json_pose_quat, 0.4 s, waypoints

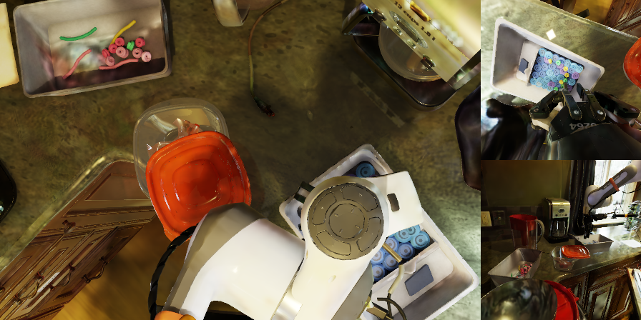R 438 -227 114, -1 0 -100, 43 90 -1, 30. Camera 468 -213 999, 5 16 -99, 6 -99 -16
{"arm": {"position": [0.438, -0.227, 0.114], "rotation": [0.006, -0.223, -0.975, 0.002], "gripper": 0.030}}

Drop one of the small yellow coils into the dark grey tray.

{"arm": {"position": [0.427, -0.228, 0.033], "rotation": [0.002, -0.210, -0.978, -0.002]}}
